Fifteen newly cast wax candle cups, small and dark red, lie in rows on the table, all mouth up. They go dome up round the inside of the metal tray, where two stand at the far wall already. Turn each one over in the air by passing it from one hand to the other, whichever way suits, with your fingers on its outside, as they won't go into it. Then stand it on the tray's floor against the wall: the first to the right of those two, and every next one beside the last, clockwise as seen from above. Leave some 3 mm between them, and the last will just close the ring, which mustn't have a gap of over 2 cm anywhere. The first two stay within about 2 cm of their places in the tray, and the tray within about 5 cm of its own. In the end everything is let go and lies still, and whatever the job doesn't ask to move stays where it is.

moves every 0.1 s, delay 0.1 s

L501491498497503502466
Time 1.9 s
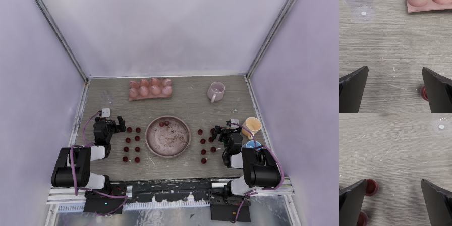C561 R577737361501531595600505498089 L423732372503533594599489501089

L502482497494505504466
L508469490490510507476
L514456487488514509500
L520462476484517511500
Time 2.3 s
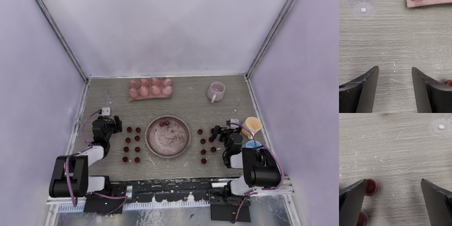C561 R577737361501531595600505498089 L423727370504539592600492498055

L523478463479517512500
L521499465479514509500
L521507460478514509500
L520503459479514510500
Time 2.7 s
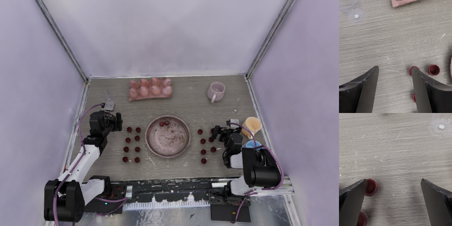C561 R577737361501531595600505498089 L429717363512551585599500486055

L518496468485512508500
L519488468488513508500
L518490466487512509500
L514493471489510508500
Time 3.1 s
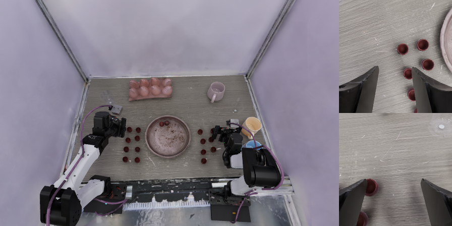C561 R577737361501531595600505498089 L435718353518566573596503473055

L517493469488511509500
L515495466487511510500
L512494472490509508500
L515496469489511508500
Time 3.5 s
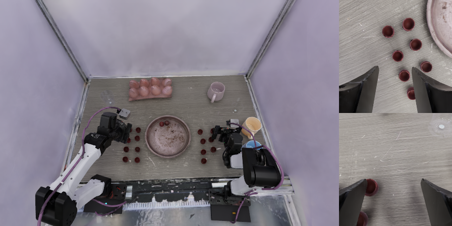C561 R577737361501531595600505498089 L442718344521576561592506461055

L515500466487510509500
L512499473489508508500
L516501471488510508500
L514505469486508508500
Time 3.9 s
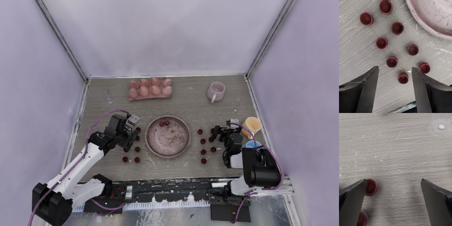C561 R577737361501531595600505498089 L448719335522584549585508448055

L511503475489506507500
L515506472488508507500
L514508472488507507500
L513506477489506506500
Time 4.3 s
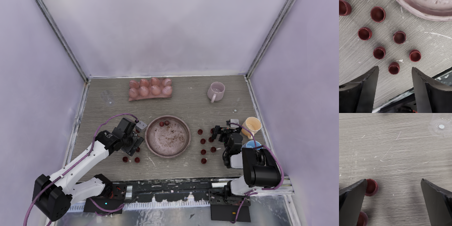C561 R577737361501531595600505498089 L452723327519591536579507439055

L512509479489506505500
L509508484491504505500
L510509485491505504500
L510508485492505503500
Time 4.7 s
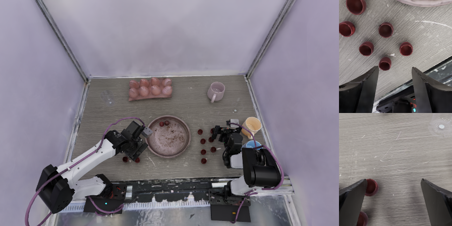C561 R577737361501531595600505498089 L455728321514596525574506433055

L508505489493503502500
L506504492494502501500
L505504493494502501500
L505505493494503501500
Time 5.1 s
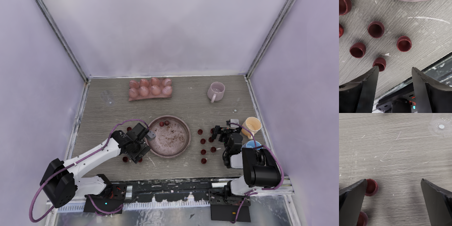C561 R577737361501531595600505498089 L456731318512597519571505430055

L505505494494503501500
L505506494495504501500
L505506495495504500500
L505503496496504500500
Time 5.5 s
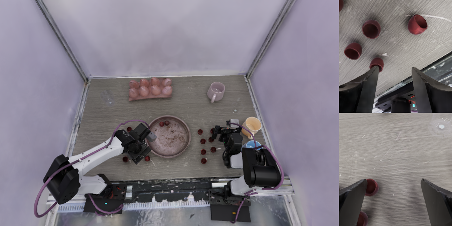C561 R577737361501531595600505498089 L456733317510598515570504429055

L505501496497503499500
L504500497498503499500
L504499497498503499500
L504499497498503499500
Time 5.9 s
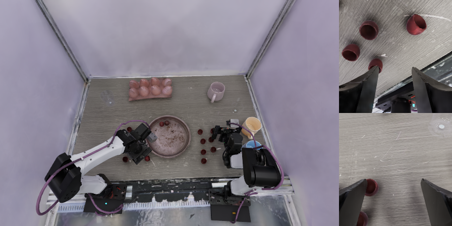C561 R577737361501531595600505498089 L457734317509599513570503428055

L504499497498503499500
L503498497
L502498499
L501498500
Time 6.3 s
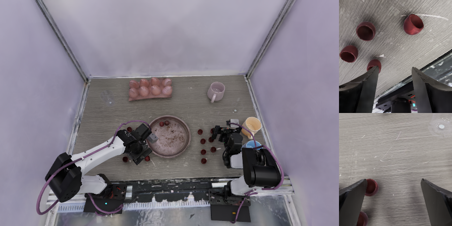C561 R577737361501531595600505498089 L457735316510599512568502427055

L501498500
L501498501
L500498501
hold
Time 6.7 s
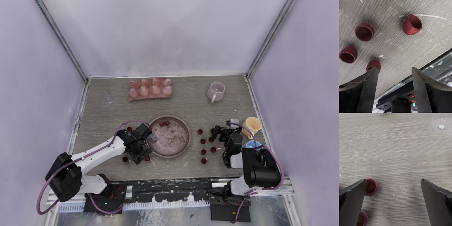C561 R577737361501531595600505498089 L458734316511599512568501426055

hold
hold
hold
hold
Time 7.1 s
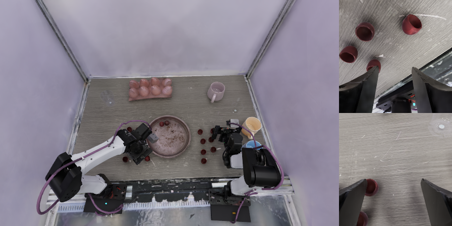C561 R577737361501531595600505498089 L458734316511599511568501426055

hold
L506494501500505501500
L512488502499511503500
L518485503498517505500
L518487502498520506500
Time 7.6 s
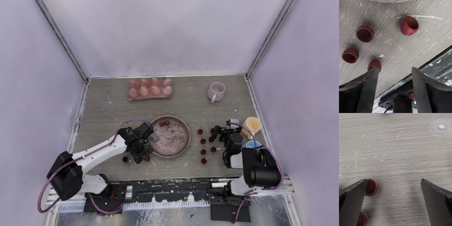C561 R577737361501531595600505498089 L460732317511599511564501423055

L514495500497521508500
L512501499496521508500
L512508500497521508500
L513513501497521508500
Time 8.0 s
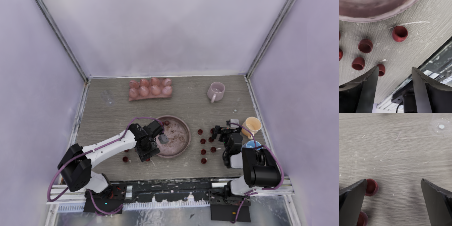C561 R577737361501531595600505498089 L467730319507600506547502412055

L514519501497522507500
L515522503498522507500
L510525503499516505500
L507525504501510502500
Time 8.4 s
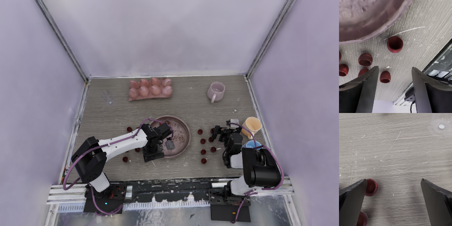C561 R577737361501531595600505498089 L471736319500600500528500404055

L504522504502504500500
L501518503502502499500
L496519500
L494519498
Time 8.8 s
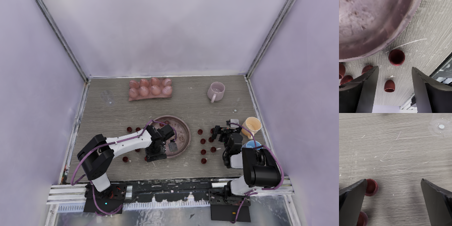C561 R577737361501531595600505498089 L474740320501600501522500403055

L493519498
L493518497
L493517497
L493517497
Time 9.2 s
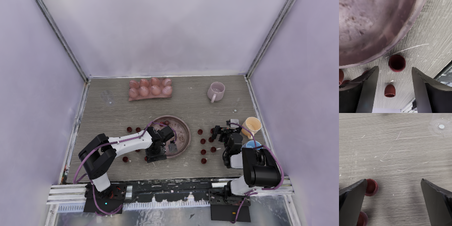C561 R577737361501531595600505498089 L474743320501600501522501402055

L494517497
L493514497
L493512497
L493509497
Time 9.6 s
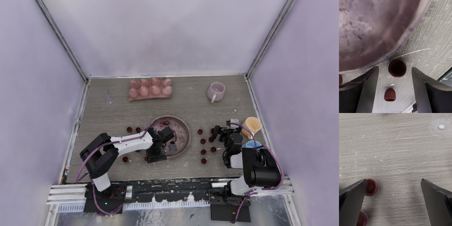C561 R577737361501531595600505498089 L474745320501600501522501402055

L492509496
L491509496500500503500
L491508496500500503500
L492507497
